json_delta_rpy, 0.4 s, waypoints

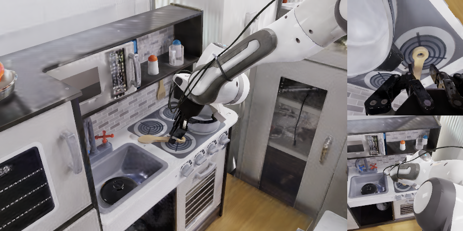R 660 -118 93, 32 27 -91, -63 78 1, 39. Camera 82 531 737, 56 -63 -54, -75 -66 -1

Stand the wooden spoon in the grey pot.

{"arm": {"position": {"x": 6.5, "y": 0.3, "z": -5.0}, "rotation": {"roll": 0.6, "pitch": -0.8, "yaw": -0.2}, "grip": 0.45}}
